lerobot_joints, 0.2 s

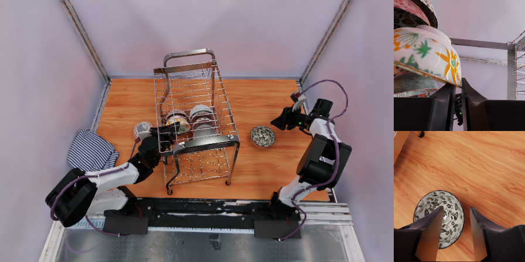R joints -25 95 61 -22 -56 -32, 378 -337 124, 63 62 -46, 55 -78 -29, 35. L joints -39 66 17 43 -26 -96, 306 108 193, 97 -24 -11, 12 3 99, 8. Camera -178 -5 961, 51 3 -86, 3 -100 -2
{"right_j1.pos": -25.4, "right_j2.pos": 94.6, "right_j3.pos": 60.5, "right_j4.pos": -22.0, "right_j5.pos": -56.4, "right_j6.pos": -32.3, "right_grip.pos": 40, "left_j1.pos": -39.5, "left_j2.pos": 65.7, "left_j3.pos": 16.9, "left_j4.pos": 43.2, "left_j5.pos": -25.6, "left_j6.pos": -95.7, "left_grip.pos": 9}

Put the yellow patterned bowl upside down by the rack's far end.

{"right_j1.pos": -25.4, "right_j2.pos": 94.6, "right_j3.pos": 60.5, "right_j4.pos": -22.0, "right_j5.pos": -56.4, "right_j6.pos": -32.3, "right_grip.pos": 41, "left_j1.pos": -39.4, "left_j2.pos": 66.0, "left_j3.pos": 16.7, "left_j4.pos": 44.3, "left_j5.pos": -25.2, "left_j6.pos": -95.6, "left_grip.pos": 0}
